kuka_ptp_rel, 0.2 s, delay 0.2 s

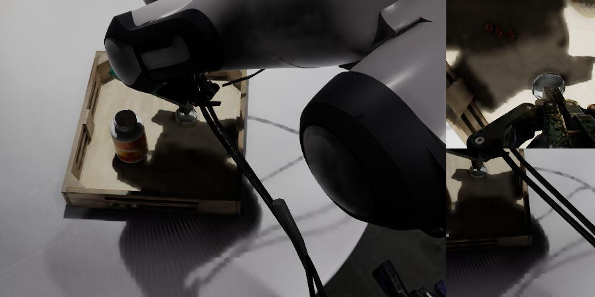R joints 5 46 -4 -90 4 132 63, 700 12 36, -1 -1 -100, 89 45 -1, 5. Camera 160 278 806, 47 -30 -83, -54 -84 0

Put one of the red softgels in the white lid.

PTP_REL {A1 -0.02, A2 -0.02, A3 0.01, A4 -0.09, A5 -0.01, A6 0.08, A7 -0.01}
GRIP(0.0)
